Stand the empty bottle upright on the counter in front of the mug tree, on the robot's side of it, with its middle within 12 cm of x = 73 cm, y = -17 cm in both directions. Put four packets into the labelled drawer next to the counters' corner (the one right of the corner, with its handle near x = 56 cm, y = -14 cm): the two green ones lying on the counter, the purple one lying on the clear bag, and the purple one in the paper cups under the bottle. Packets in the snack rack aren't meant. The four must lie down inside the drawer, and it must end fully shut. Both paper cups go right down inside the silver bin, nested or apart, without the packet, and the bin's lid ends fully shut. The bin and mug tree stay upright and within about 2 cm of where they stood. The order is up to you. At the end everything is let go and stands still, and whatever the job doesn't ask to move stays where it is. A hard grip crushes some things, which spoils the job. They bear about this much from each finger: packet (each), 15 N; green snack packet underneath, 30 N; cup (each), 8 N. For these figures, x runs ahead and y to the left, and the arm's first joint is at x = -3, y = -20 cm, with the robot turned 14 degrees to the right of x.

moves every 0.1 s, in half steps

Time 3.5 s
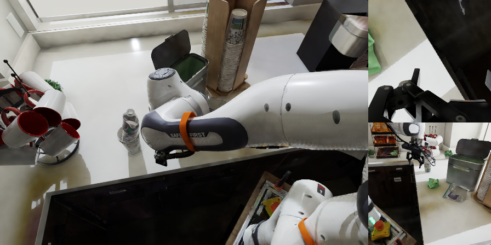C553 R486664330500599484465485407088e572551271

R492476506500500502466
R484452512502500504466
R472412522502498508470
R464378526504498510480
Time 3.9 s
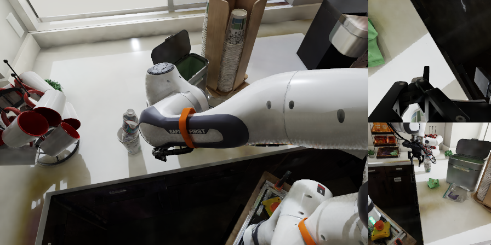C553 R483658333498599486466486407060e573550271

R460356528504496512490
R460348530502496512500
R456352532502496512500
R452360534502496512500
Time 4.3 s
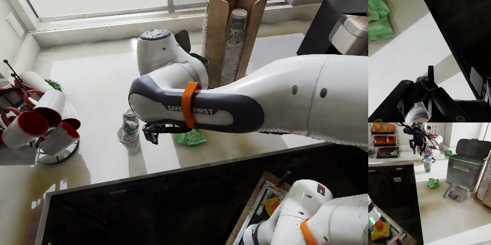C553 R477637338491599490467487406054e575550270

R440378542500494514500
R430392549500494514500
R418428561500492512500
R405460571500492510500
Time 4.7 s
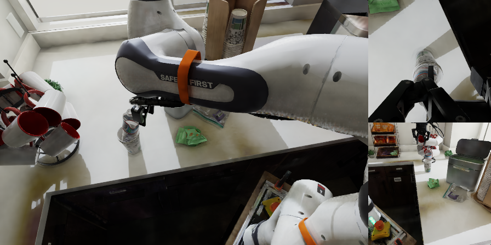C553 R468622344483598493469488406054e572551272

R403490571500492508500
R405506569500494508500
R418508561500494508500
R432504551500494508500
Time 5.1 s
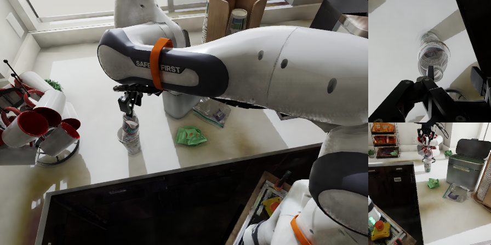C553 R458623352480598493471487405054e562552278

R452496534500496506500
R470490522
R480488512
R486488508
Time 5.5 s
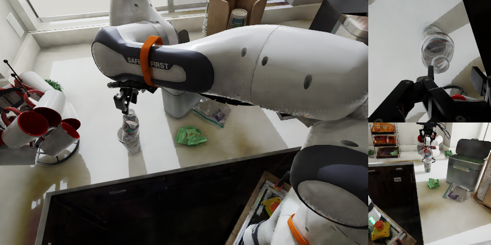C553 R453623356479597493472487405054e558553281

R488490506
R490490506
R492494506
R494496504
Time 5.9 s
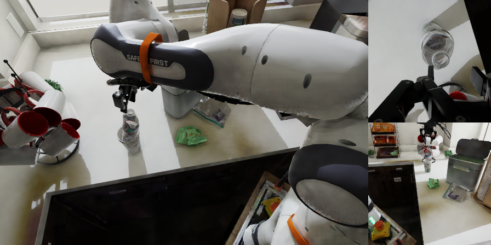C553 R452622356477597493473486405054e558553281

hold
hold
hold
hold
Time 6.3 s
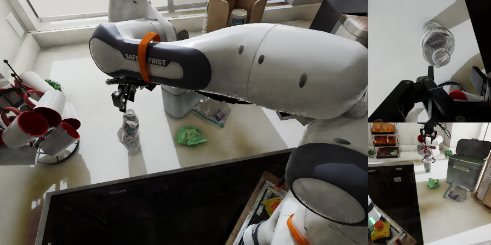C553 R451622357477597493473486405054e557553281

R504500498
R504500498
hold
hold
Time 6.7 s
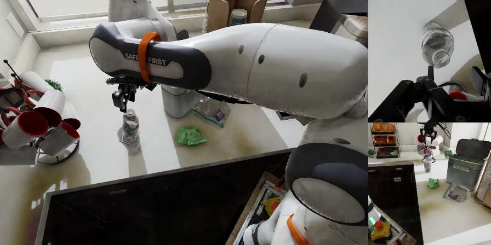C553 R452622357477597492473486405054e557553281

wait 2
R506518508
R512536516
R506558514
R496574508
R490572504
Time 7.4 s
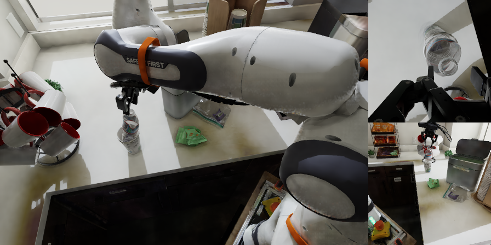C553 R453629358479597491473485405054e556554282

R488564500
R490540498
R494522496
R496510496
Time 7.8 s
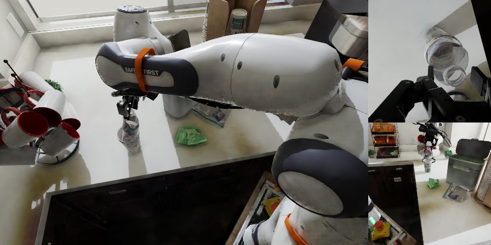C553 R452635358479597491473485405054e554554283

R496506496
R498506496504500504460
R498506496504500504460
R500504494502500502460
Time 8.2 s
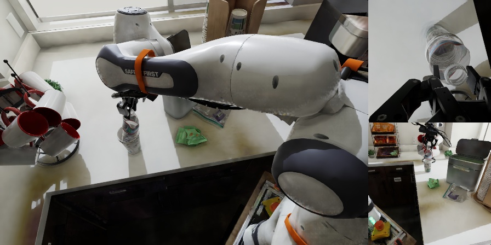C553 R451636359478597492473486405036e554554283

R502502494502500502460
R504498496500500502468
R506498496500500500478
R506500498500500500485
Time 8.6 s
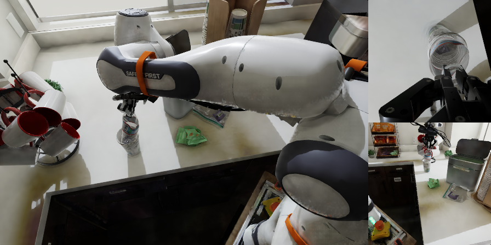C553 R451635358477597492474486405015e555554283

R502500500500500500485
R506480504500500500485
R510460506
R516430508
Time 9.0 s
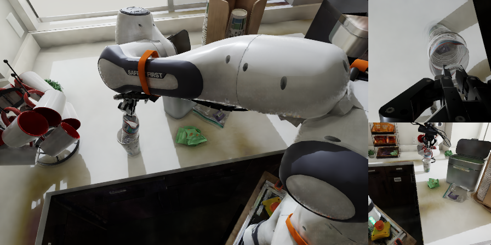C553 R452633358476597493473486405015e556554282

R520404508
R522392510
R522392512
R518412512
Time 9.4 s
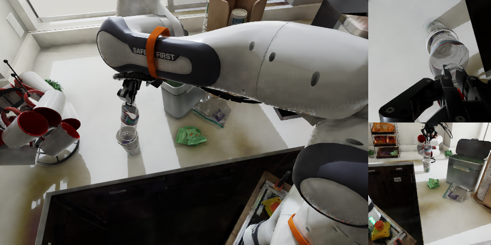C553 R454620358475596492474485404015e559553280

R514432514500500492490
R510460514500502492490
R506480514500502492490
R504494514500502492490
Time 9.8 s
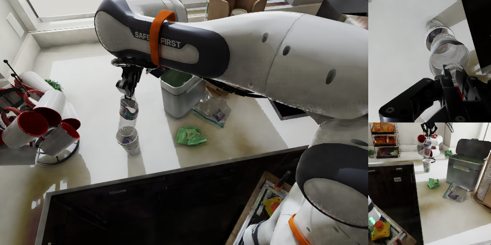C553 R456612358474596492475485404015e560552280

R504498514500502492490
R504498514500502492490
R504498514500502492490
R502498514500502492490
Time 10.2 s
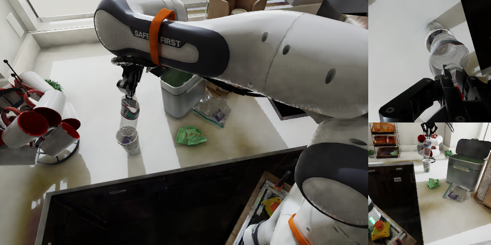C553 R456612358476597492475485404015e560553280

R498498514500504494490
R496500508
R494500504
hold
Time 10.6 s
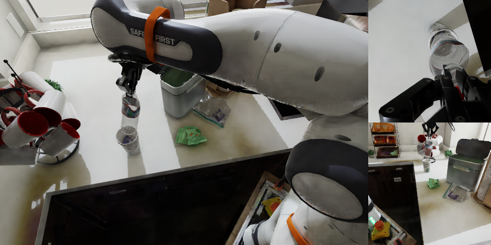C553 R456612360478597492473486405015e558553282

hold
R502498496
R502500496
R504500498
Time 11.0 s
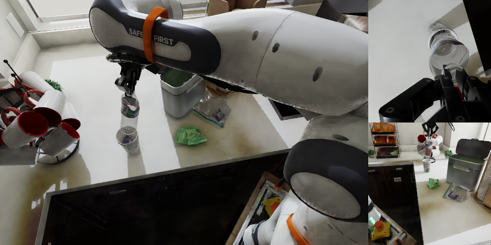C553 R456612360478597492473486405015e557553282

R504500498
R504500496
R502500496
R502500496
R478498486502498496490
R454496476504498490490
R412494459506500484490
R378494451508500478490
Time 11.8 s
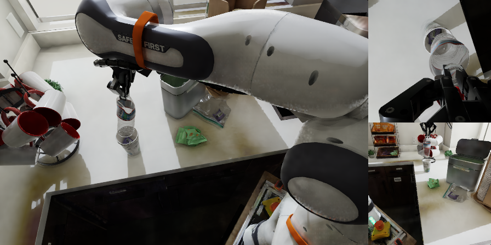C553 R450611355483598494473489404015e554554282

R356508451508500476490
R346524455508500476490
R346546463506500480490
R348560467506502484490
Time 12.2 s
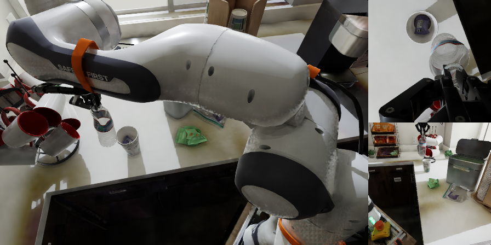C553 R430614344494600498473496404015e538561285

R356572471504502488490
R364580473504500490490
R386592479502500492490
R404602485
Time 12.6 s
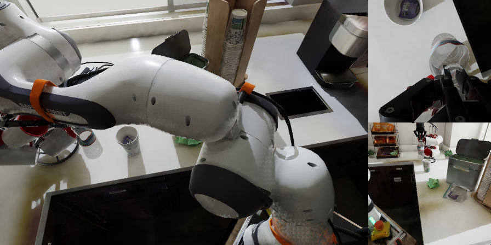C553 R414624338499600500472500404015e523571288

R434610495
R456612506
R472596510
R486584508
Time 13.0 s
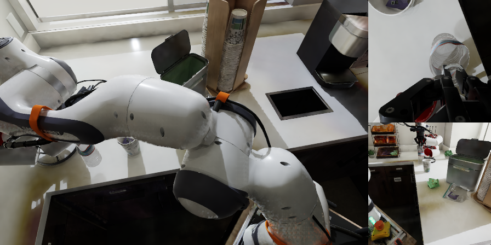C553 R407642337502600500472501404015e516577289

R494564504
R496550502
R496532502
R496520500
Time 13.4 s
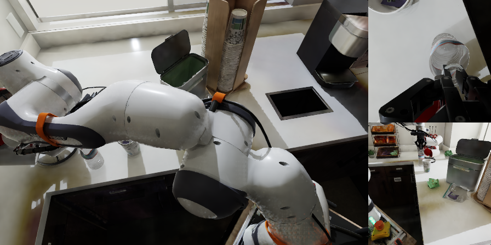C553 R407649337502600500472501404015e516578289

R496512500500500504530
R496508500500500504530
R496508500500500504529
R496508498498500504520
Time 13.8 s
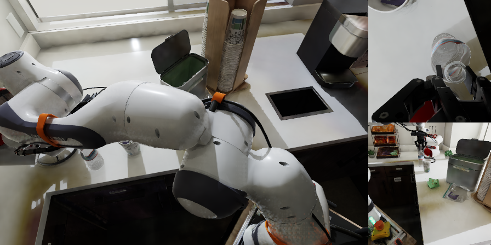C553 R406649338501600501472501404038e516578289

R500506498498500502511
hold
hold
hold
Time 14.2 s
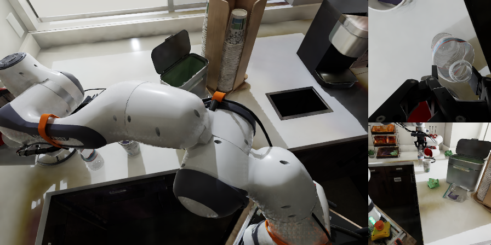C553 R406650337500600500472500404045e516577289

hold
hold
hold
hold
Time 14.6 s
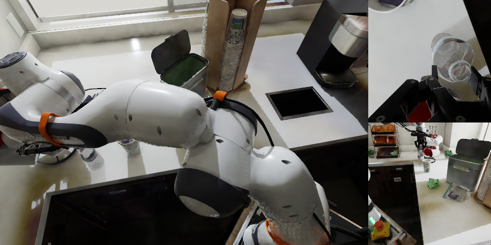C553 R406650337500600500472500404045e517577289

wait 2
R498472502
R498444500
R514430466510494498480
R531426430518486496480
R549454388528478492484
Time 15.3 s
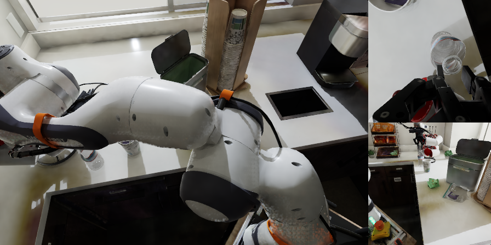C553 R407642336499600504475504403031e519574287

R565482360534474490494
R575514353538472492500
R583536357540472494500
R587564375540474496500
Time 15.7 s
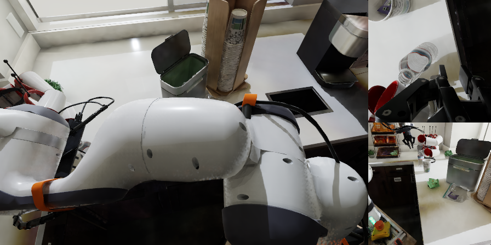C553 R414641311502596527491527404025e531563274

R585586391540474498500
R577610419538476500500
R566628439536480500500
R558638456534482502500
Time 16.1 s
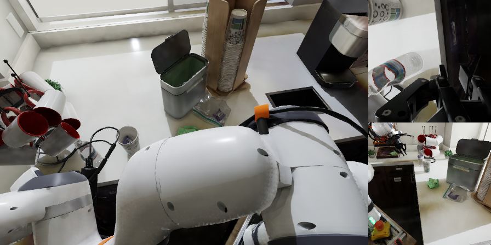C553 R424658296498588547504547412025e538558268

R548642464532484504500
R542642466532484504500
R534644466532486504500
R524644474528488502500
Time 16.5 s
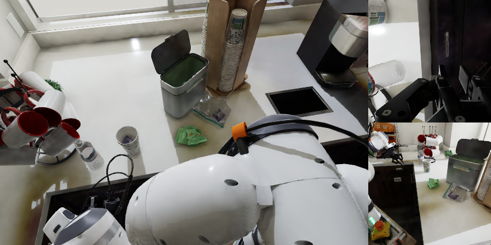C553 R432680289491578561511562422025e535560265

R514646486526490502500
R498640514520494502500
R488634538514496502500
R478618560508500502500
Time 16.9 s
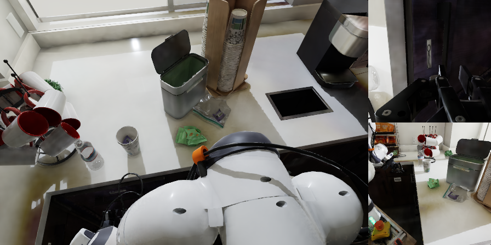C553 R436700289486572568515569429025e524566263

R469604572506502502500
R463580566
R462564558
R464540540
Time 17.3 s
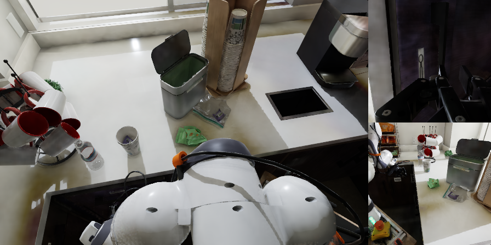C553 R435712296487572569515570430025e517573264

R468522528
R472510520
R474504518
R476504518
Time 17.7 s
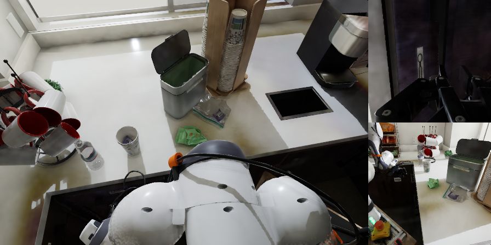C553 R433714297487571569514570430025e515575264

R480504516
R486506512
R494504506
R498502500
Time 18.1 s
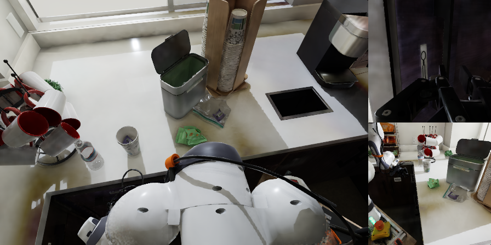C553 R431714299487571570513571431025e513576264

hold
R502496498
R502496500
R502496500
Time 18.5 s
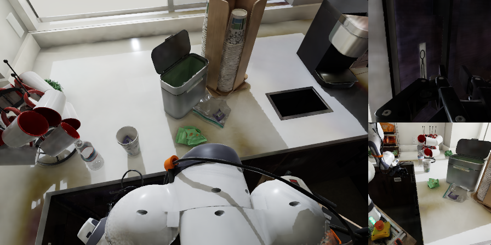C553 R431715299486570570514571431025e513576264

R504496500
R504496500
R504496500
R504496500
R504496500
R500510516
R496524534
R494536544
R492550548
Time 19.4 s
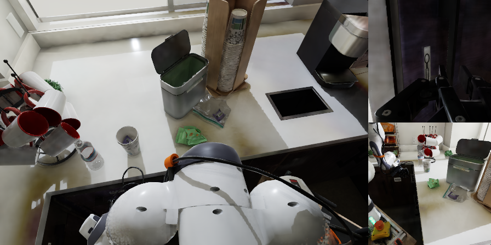C553 R431716303487570570514571431025e512577264

R488552542
R486550534
R484538520
R486526510
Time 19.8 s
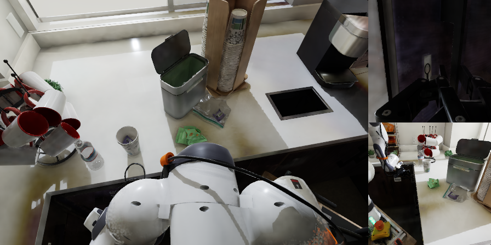C553 R431720308487570570514571431025e510580266

R488518502
R490514500
R490512500498500500475
R492514500498500500474
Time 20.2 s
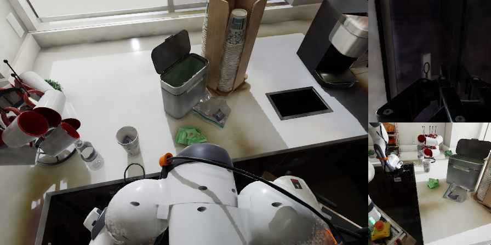C553 R430721308487571570514571431017e509581266

R492512502498500500478
R492506506500500500487
R492506506500500500487
R492506506500500500487
R492506506
R492506506
R492506506
R492506506
R492506506
R492506506
R492506506
R492506506
R492506506
R496506490
R498506472
R506506438
R513506404
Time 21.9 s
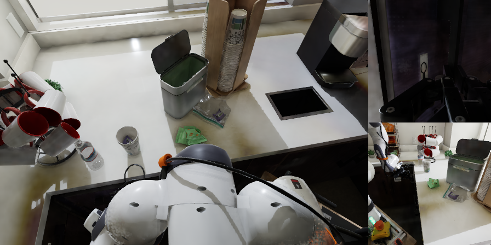C553 R430722306487570570514571431013e509581265

R521506366
R525506338
R529506320
R531506314494498502490
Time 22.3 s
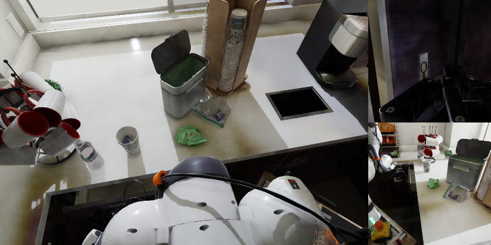C553 R433722290488568572514573433013e509581259

R529506316492498502490
R529506322492498502490
R527506328492498500490
R527506332492500500490
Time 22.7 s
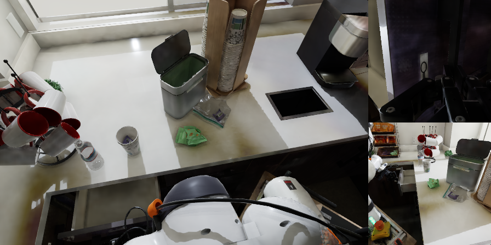C553 R438722268486569571514573433013e511581251

R525506336492500500490
R525506338494502498490
R525506340
R525506340
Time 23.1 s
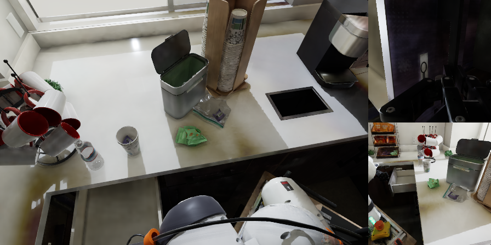C553 R442722247486569571514572432013e512582243

R523506348
R521506354
R519506372
R515506388
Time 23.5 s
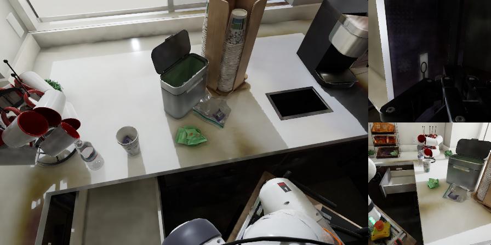C553 R445722229486569570514572432013e513585236

R511506410
R509506424
R504506446
R500506460
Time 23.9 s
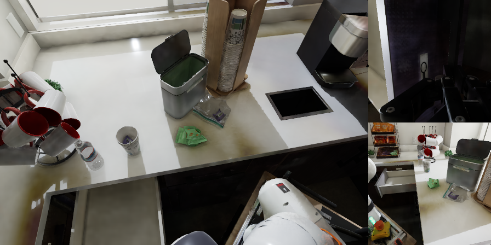C553 R447722222486569570514572432013e513587233

R498506470496502498514
R498506476496502498513
R498506476496502498512
R504506482
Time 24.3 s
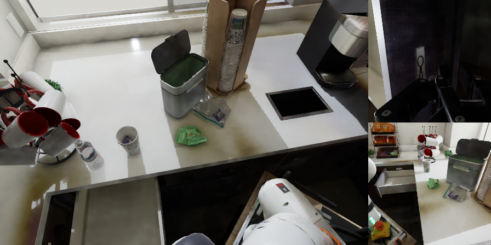C553 R445722219485570569513571431026e513588233

R512506490
R514502496
R514502496
R514502498
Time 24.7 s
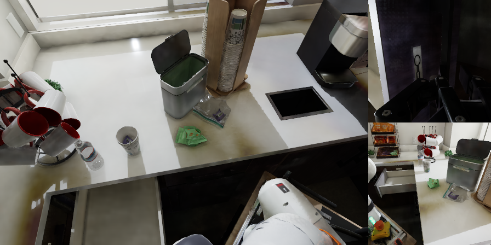C553 R445722218486571569512571430025e513589232

R512502500
R510502502
R508502502
R506502504
